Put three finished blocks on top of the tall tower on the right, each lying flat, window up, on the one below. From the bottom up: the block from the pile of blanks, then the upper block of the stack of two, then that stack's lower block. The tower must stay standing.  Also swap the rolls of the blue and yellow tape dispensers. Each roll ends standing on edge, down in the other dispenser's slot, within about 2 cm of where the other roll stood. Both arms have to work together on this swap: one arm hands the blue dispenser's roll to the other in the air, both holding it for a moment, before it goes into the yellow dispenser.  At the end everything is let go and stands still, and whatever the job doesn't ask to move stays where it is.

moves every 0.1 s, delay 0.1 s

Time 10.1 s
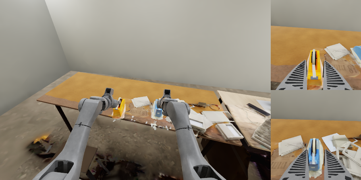C536 R559651415515562577598500482053e543600267 L466652418514562577598500483054e436601272 E500536

hold
hold
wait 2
R500507506 L500507505
R500514512 L501514511
R501523520 L502522519
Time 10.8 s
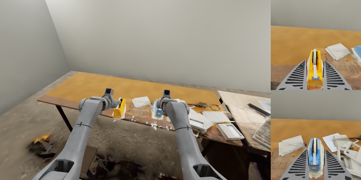C536 R559654416515562577598500482053e543599269 L466655420513562577599500483054e437600274 E500536

R503528526 L504527525501500499500
R503529527e511491526 L504528527
R503526527501500501500e511489527 L505526526
R507518523 L505518522
R504512519 L504512518
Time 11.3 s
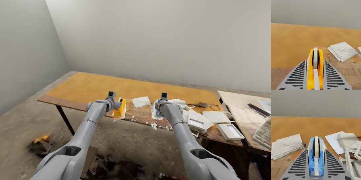C536 R559667427514562577598500482053e546596278 L467667430514562577599499483054e439596283 E500536

R503508516 L503508515
R503507513 L503507513
R502503508 L502503508
R502500504 L501499504
R501500501500500501460 L500499501500500500460
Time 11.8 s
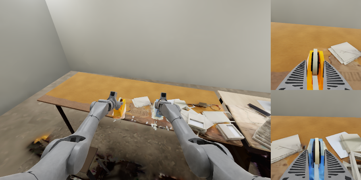C536 R560671433514561578598500482053e547592286 L469671436514561578598499483054e440591290 E500536

R501500500500500501460 L500500500500500500460
R501500500500500500467 L500500500500500500465
R501500500500501500476 L500500500500500501476
R501500500500500500476 L500500500500500500476
R501500500500500500476 L500500500500500500476
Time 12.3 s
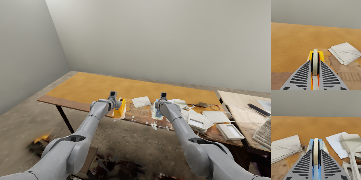C536 R561671433514561578598501482025e547592286 L469671436514561578599499483025e440591290 E500536

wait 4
R500490500 L500490500
R500480500 L500479500
R500468500 L499466500
R500461499 L498459499
R499457492 L502457490500497500490
R499458484 L506461480500494500490
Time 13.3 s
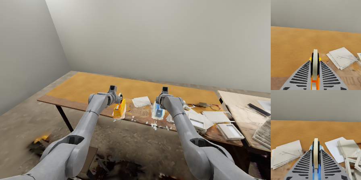C536 R561654433514561578598501482025e547594282 L469654436513561578599499484025e443594286 E500536

R498472465 L516479462499489500490
R497484450 L523494449499485500490
R496494445e502522456 L528502445499485499490
R495495449e504518460 L528503449499487498490
R500497463 L521503462499490498490
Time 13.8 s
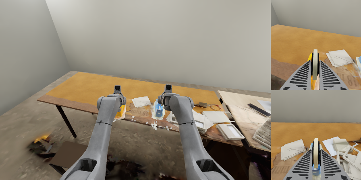C536 R560643415514561578598502481025e546600269 L476647417495561579600501505025e456603272 E500536

R499499473 L515503473500493499490e512505480
R498500486 L507501487500496499490e498503492
R497502494 L499502495
R497502499 L498500500
R497501499
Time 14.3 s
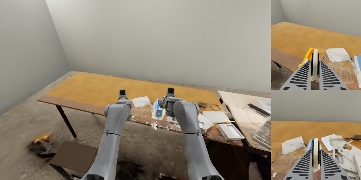C536 R560642406514561578598501481025e546603261 L481647408489561578599500514025e463605264 E500536

R498501499
R498501499
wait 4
B501496494
B501492489
B500488484
B500484483
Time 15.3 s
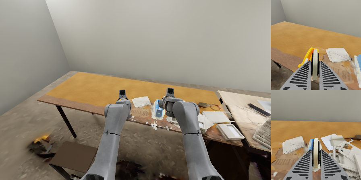C536 R561642406515561578598501481025e547603260 L482647408490562578599499513025e464605265 E500536

B499482481
B499481480
B500480480
B500480481
B500480481
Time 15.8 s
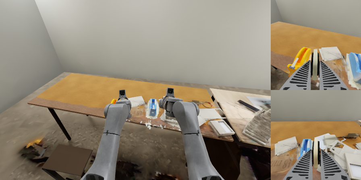C536 R556639407514561578598501482025e543600262 L476644409489562578599499515025e460602265 E500536

B500480481
B500480481
B500480481
B500480480
B499480480
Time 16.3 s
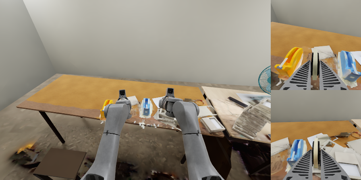C536 R558640405514561578598501481025e544601260 L479645407490562578599499514025e461602264 E500536

B499480481
B499480481
B500480481
B500480481
B500481480
